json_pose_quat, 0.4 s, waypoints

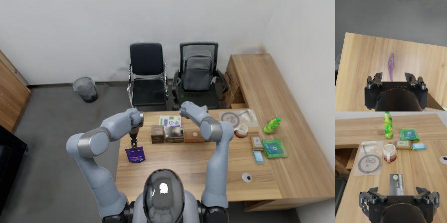R 573 -324 199, 5 -60 -80, -100 -2 -4, 103. L 426 207 215, -11 11 -99, 98 18 -9, 64. Camera -89 -14 1349, 57 0 -82, -1 -100 -1
{"right": {"position": [0.573, -0.324, 0.199], "rotation": [0.209, 0.673, -0.667, 0.241], "gripper": 0.103}, "left": {"position": [0.426, 0.207, 0.215], "rotation": [0.078, -0.640, -0.764, -0.006], "gripper": 0.064}}

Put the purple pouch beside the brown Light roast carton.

{"left": {"position": [0.415, 0.214, 0.146], "rotation": [0.080, -0.640, -0.764, -0.003], "gripper": 0.060}}
